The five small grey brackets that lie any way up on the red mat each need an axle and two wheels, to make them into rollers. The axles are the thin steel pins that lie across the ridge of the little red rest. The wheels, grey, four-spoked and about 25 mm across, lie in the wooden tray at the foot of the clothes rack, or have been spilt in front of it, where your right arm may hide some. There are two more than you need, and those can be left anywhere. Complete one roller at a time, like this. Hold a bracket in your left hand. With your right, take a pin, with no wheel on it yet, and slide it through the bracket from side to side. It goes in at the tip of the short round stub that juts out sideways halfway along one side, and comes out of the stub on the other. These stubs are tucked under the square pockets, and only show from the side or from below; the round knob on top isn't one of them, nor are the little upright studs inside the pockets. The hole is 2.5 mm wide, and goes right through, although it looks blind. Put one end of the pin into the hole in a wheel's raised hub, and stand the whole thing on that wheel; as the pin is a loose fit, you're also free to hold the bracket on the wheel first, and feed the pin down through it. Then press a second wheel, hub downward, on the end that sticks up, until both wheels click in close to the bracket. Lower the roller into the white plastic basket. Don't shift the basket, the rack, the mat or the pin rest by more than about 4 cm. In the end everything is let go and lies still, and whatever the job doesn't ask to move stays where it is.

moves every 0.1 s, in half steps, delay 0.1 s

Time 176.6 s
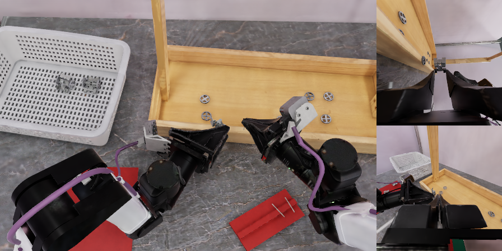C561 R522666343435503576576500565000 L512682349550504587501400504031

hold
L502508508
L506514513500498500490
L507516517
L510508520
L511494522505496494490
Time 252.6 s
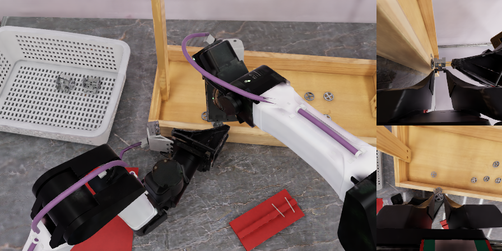C561 R511679357496584554600500507024 L513688353548504588501400504031

R500520500
R499518498
R499520498
R501522496
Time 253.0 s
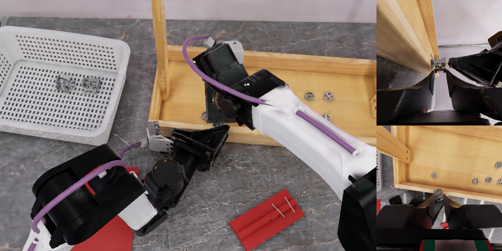C561 R510681358495584555600501507024 L513688353548504588501400504031

R499520498
R501516498
R501512498
R499508498
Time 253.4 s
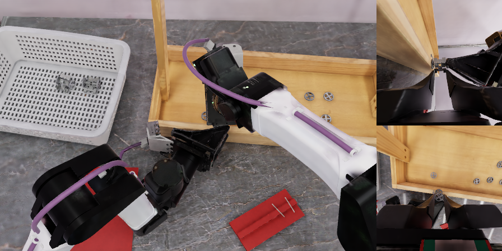C561 R510683358496584555600501507024 L513688353548504588501400505031

R499506498
R499506498
R499506498
R499506498
R499506498
R499506498
R499506498
R499506498
R499506498
R499506498
R501506498
R502502499
R502500499
R501500498499500498514
R499498498499500498512
R501500498499500498511
hold
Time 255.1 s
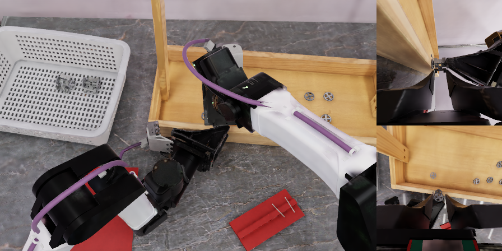C561 R511683358496584554600500507035 L513688353548505588501400505031

R504480499
R504464501
R504448501
R504436501
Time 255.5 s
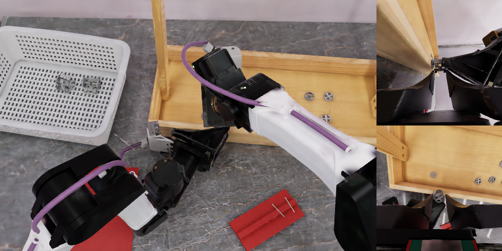C561 R510685358496585553600500507035 L513688353548504588501400504031

R530448510500502500500 L497496497
R557470517498502501500 L494494493
R576490517 L493490490
R592498521496500501500 L489486484
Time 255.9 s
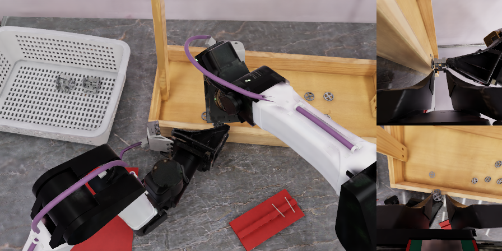C561 R512682358495586551600501508035 L514688352549504587500400504031

R606504521496500495500 L482482487
R612500519496500493500 L473476493501492502490
R597494518497498497500 L471448502500490500490
R575490515498494501500 L474424503501492502490
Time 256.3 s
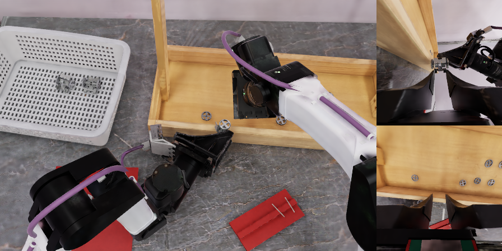C561 R529688363499589546600499504035 L515687349551504586501400504031

R569492515499492502500 L474408505499494502490
R545488512501492502500 L476434505497494505490
R550494515501494502500 L477452507494494508490
R553500518499494502500 L475470507489494514490
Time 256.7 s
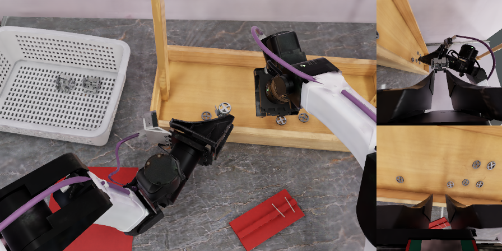C561 R540690364499590543600499504035 L514668348551497586495400500031

R566510520497494503500 L474462510488494516490
R554506520 L476462509491496513490
R559506522499496502500 L466458512493498512490
R555504525501494502500 L457468517492498517490
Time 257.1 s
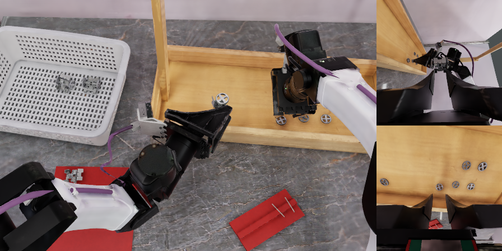C561 R550694366500592539600499504035 L511660349550499587497400501031

R558502529501494502500 L453474518493500519490
R553506530502494501500 L436478517495506524490
R547504534505494503500 L425494514495512533490
R537502535509494502500 L418514513493516540490
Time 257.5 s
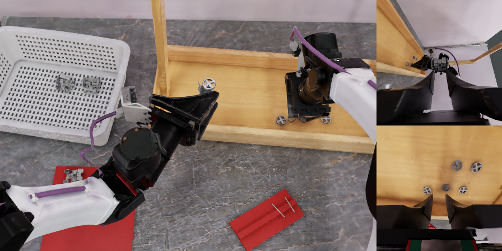C561 R560701366500594533600499504035 L503652352549502587501400501031

R518490534511494503500 L413532509490518543490
R508478533513496502500 L415546502488520545490
R500468529513496502500 L416556498486522546490
R498466528513496502500 L443556490486520537490
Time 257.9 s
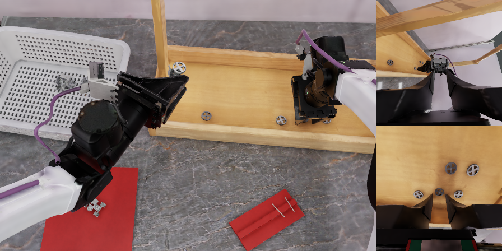C561 R563705367499595532600499505035 L489647357551507586515401500031

R497466526511496503500 L443552490485522536490
R497466526511498503500 L441546490487522535490
R499468523511498503500 L426538495488524537490
R501476516509500502500 L437520500494516529490
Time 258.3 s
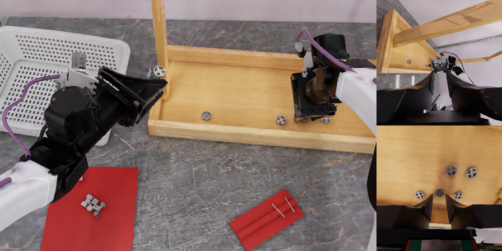C561 R563703369498594534600499507035 L479653359554520582530405503031

R502484508 L442506502496518528490
R501486504 L445506506496522528490
R501486504 L429508513495524533490
R499486504 L439510512495516524490
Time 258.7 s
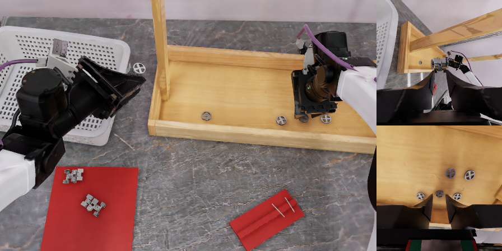C561 R563703370498594535600500507035 L468652362556527579542409501031

R501486502 L443522512491518528490
R501486502 L447538511488522529490
R501486502 L433538522486522531490
R501490502 L440532517488516524490
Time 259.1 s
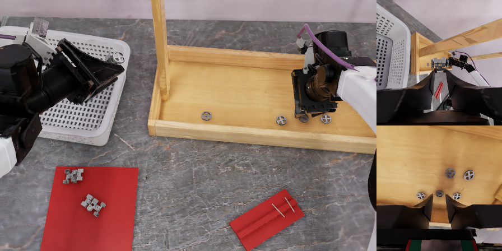C561 R563702370498593536600500507035 L458650367556532576553415497031

L443532512487518527490
L445532512487522527490
R499504498 L431530520488522529490
R499504498 L441530511488516522490
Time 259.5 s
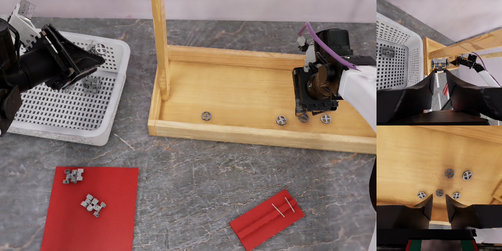C561 R563700371498593537600500507035 L449650373556540573563422494031

L440534507486516523490
R500504500 L443532506485520525490
R500504500 L430526518485520527490
R499504498 L440528509487516520490
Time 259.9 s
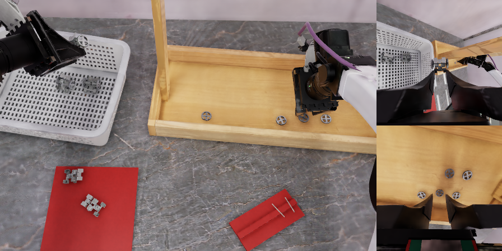C561 R563700371498593537600500507035 L439651379553547570572431491031

L438534503485516521490
L442536500483518522490
L431528514485520525490
L443528504485516519490
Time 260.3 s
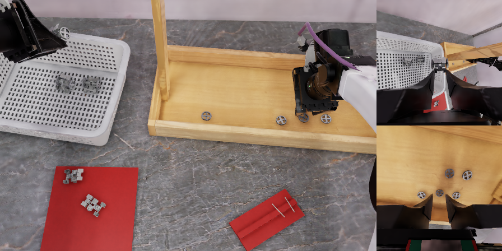C561 R563700371498593537600500507035 L429651385550554568580441488031

L441532498482516518490
L441534497481518520490
L428530511482518524490
L444532500482514518490
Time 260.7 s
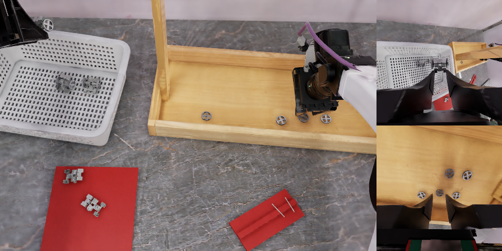C561 R563700371498593537600500507035 L419651391547560565586452482031

L443554492479514521490
L444572487476514526490
L450568492480514525490
L456590486481512526490
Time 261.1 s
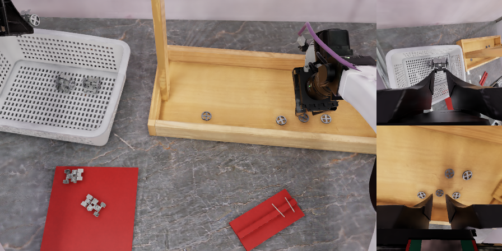C561 R563700371498593537600500507035 L411654396544565562590463476031

L467608474479512527490
L474614476482512530490
L478614483486512531490
L481602491495514533490
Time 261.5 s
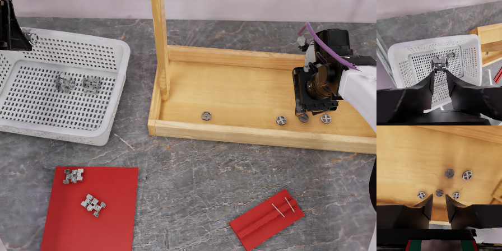C561 R563700371498593537600500507035 L406669395538575554592472474031

L484594496499516534490
L491560498502512527490
L492552500504512528490
L490550501504512528490
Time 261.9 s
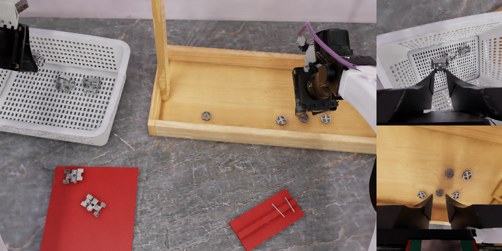C561 R563700371498593537600500507035 L405685395530581550593485467031

L490560495500512527490
L491550490499510525490
L492540494501506516490
L493538492499504511490
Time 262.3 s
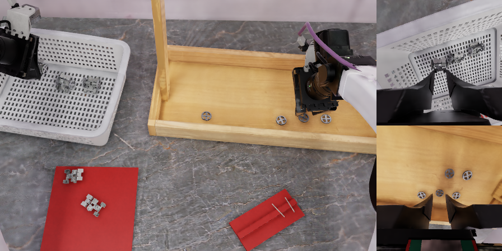C561 R563700371498593537600500507035 L404693395524584549593495463031

L495532489497502505490
L497530488
L500532485
L501534481492500500490
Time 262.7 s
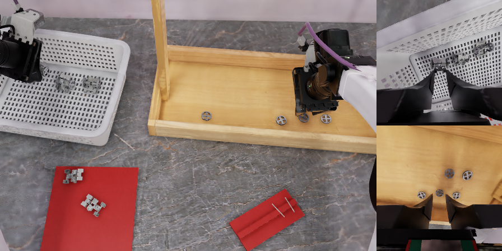C561 R563700371498593537600500507035 L403697396522583551592499461031

L501536481492500500490
L500538479492500500490
L500540479490500501490
L502534479489500499490
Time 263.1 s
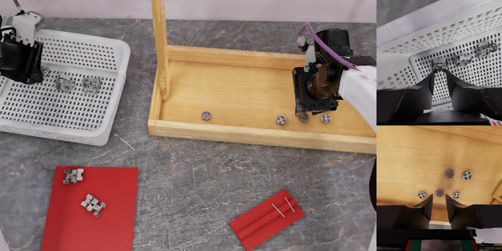C561 R563700371498593537600500507035 L403699396522582552592500461031

L502528479489500499490
L502528479489500499490
L501528477489500499490
L501528477489500499490
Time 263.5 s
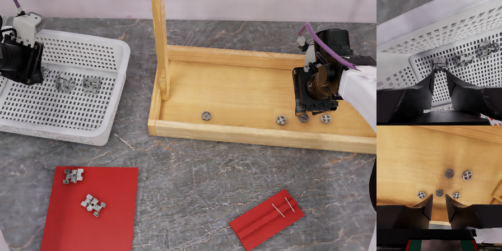C561 R563700371498593537600500507035 L403699397521582553592501461031

L503528476487500500490
L502526479489500499490
L501518483491500498490
L504518484491500498490
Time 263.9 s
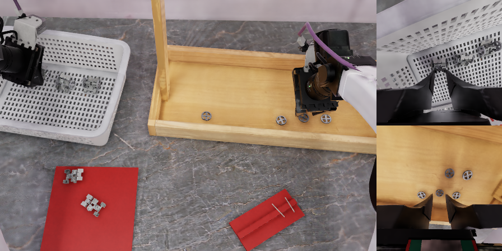C561 R563700370498593537600500507035 L403701395521583551592500461031

L502514487493500498490
L502510491
L500506494
hold
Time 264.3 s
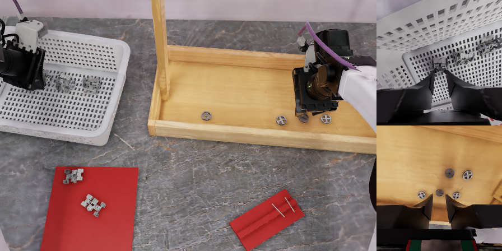C561 R563700370498593537600500507035 L403702394522584549592499461031

hold
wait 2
R500504500 L501498502500500500524
R500504500 L501498502500500500524
R500506500 L501498502500500500522
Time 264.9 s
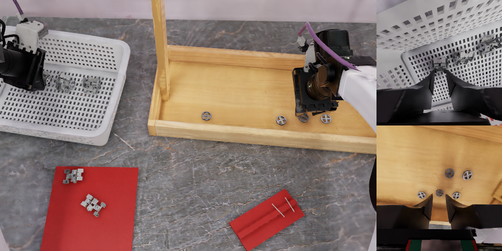C561 R563701370498593537600500507035 L404703394522585548592498461051

R500508500
R500510500 L499486502
R500510500 L499472502
R501510502 L499456504
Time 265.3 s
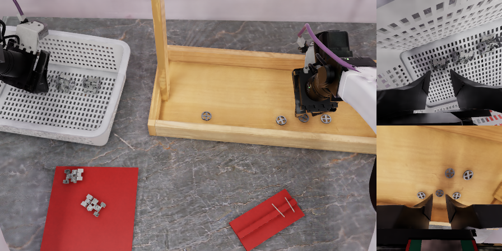C561 R563701370498593537600500507035 L404703393522585547592498461053

R501510502 L498442509
R501510502 L507424496504490501500
R500510500 L516412477502480501500
R500510500 L522398460502470501500
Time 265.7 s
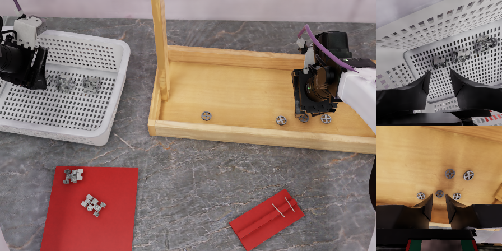C561 R563702370498593537600500507035 L404700393522586546593497462053

R500508500 L522398469504474501500
R500508500 L523384470509472502500
R500508500 L520390469509468502500
R502510499 L520394455502462501500
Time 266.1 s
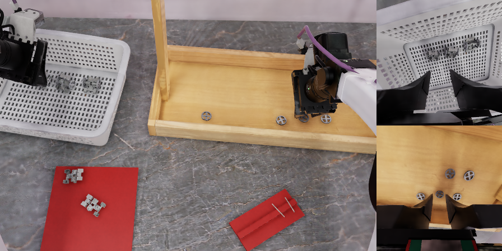C561 R563702370498593537600500507035 L407689388516586548596497472053

R502508499 L516414462502468501500
R500506500 L519412459504466501494
R501504502 L521414450502464499494
R501504502 L524414441500460500500
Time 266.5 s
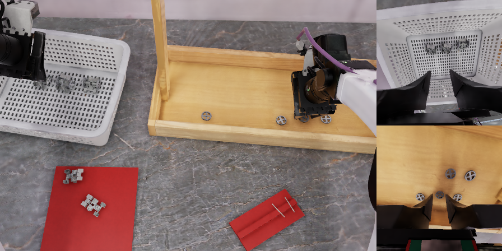C561 R563704370498593537600500507035 L410680383509587549599498485050

R500506500 L532418430502458501500
R502506499 L537428420504456501500
R502506499 L536446417502456501500
L535456419504456501500
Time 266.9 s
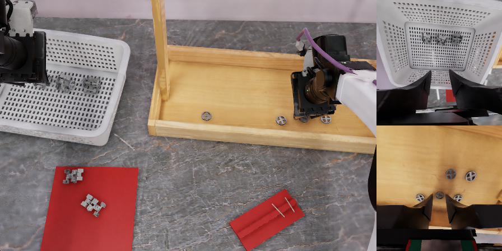C561 R563704370498593537600500507035 L415672374502588548600498500048

L533466421504456501500
L534474415504454501500
L521474442506464500500
L521474442507462502500
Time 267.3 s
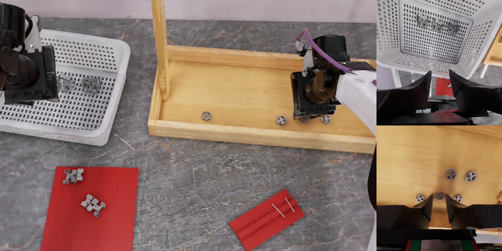C561 R563704370497593537600500507035 L422670361495589545599498515048

L522476439507460502500
L529482423505456503500
L521478437507466502500
L519478438507464502500
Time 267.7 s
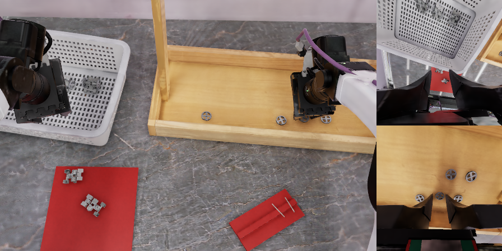C561 R563705370498593537600500507035 L429669350488589543596499529048

L516482435507458502500
L523490420506454505500
L530504416503454503500
L524516420506450505500
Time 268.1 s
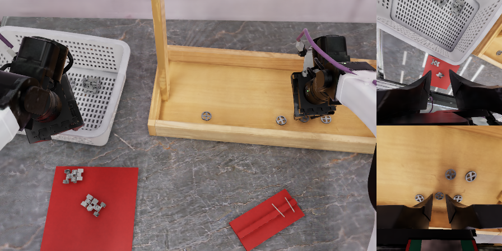C561 R563705370498593537600500507035 L434669342483589541591499541048

L511524430506450505500
L505540440506450505500
L504548449507450504500
L505556453507450504500
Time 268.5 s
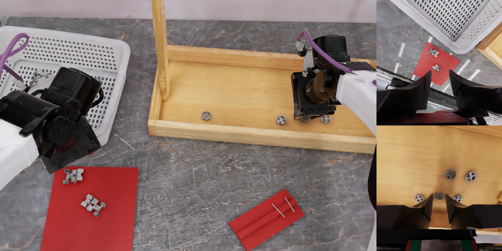C561 R563705370498593537600500507035 L439676330475590535583501556048

L499534469510460505500
L501536475512462505500
L503544474512460505500
L504558465508460506500
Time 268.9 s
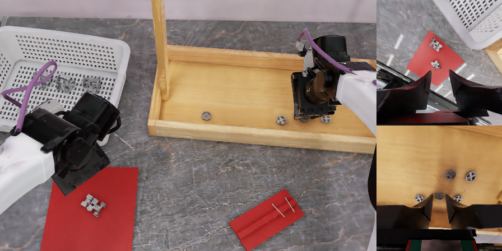C561 R563705370498593537600500507035 L441684323470591530573502568048

L503546476508466506500
L502538485510468505500
L500532492512470505500
L499532490512474505500
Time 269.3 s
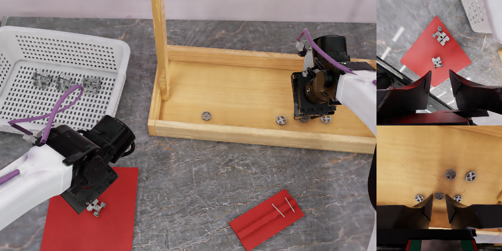C561 R563705370498593537600500507035 L443692317466591524563504577048

L497528490510478507500
L496522493510482507500
L495516497510484507500
L491514496509486508500
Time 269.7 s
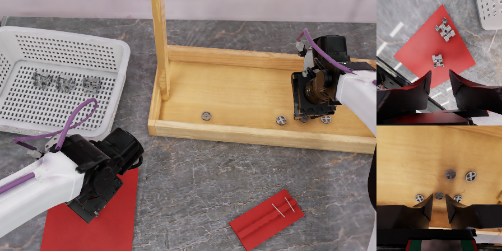C561 R563705370498593537600500507035 L444696314464591522557503582048

L489514497509486508500
L489514497507488508500
L490514495507488508500
L489508497507492508500
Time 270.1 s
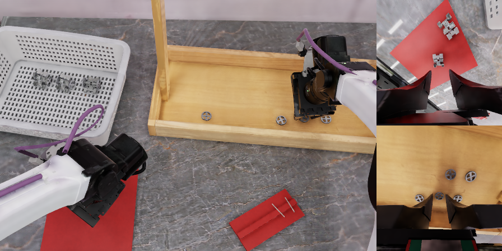C561 R563705370498593537600500507035 L445699313463591521553502585048

L487504500507494508500
L486500502507496508500
L484498503507496508500
L484498503505496509500
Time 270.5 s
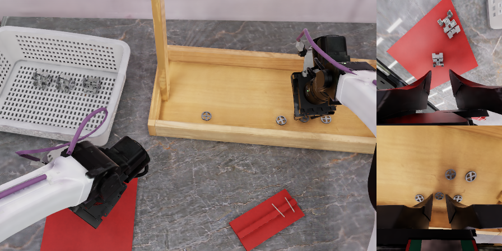C561 R563705370498593537600500507035 L446700313463590521551501586048

L484498501505498509500
L485498500504498507500
L487498500502498508500
L491498498
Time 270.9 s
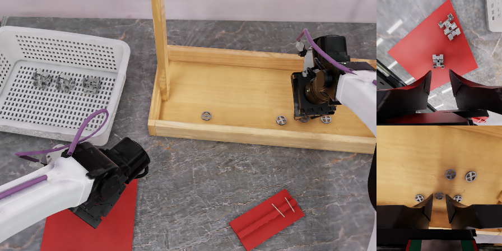C561 R563705370498593537600500507035 L444700313460589522550501587048

L494498500
L498498499
hold
hold
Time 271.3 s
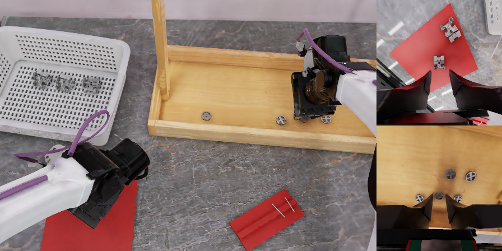C561 R563705370498593537600500507035 L444700313459588522549501587048

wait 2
L503498503
L503498503
L503498503
L503498503
L503498503
L503498503
L503498503
hold
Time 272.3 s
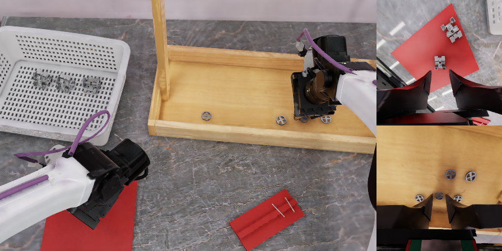C561 R563705370498593537600500507035 L443700313458588522549502587048

hold
hold
hold
R500500500500500500464 L502502499
R500500500500500500464 L502504499
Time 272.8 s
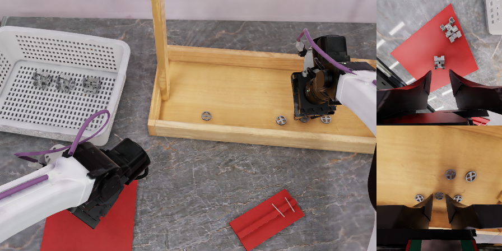C561 R563705370498593537600500507030 L444700313458588522549502587048

R500500500500500500477 L502506499
R500500500500500500477 L502508499
R500500500500500500477 L502510499
L501512498
R500490500 L499512498
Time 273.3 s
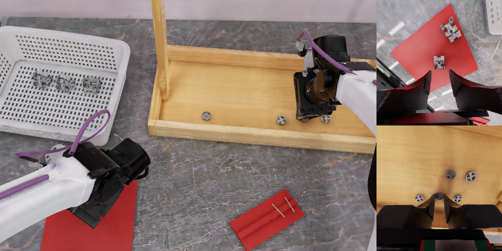C561 R563705370498593537600500507024 L444700313459588522549501587048

R500478500 L499514496
R500466500 L498514494
R500452500 L496516493
R494422502 L496516493
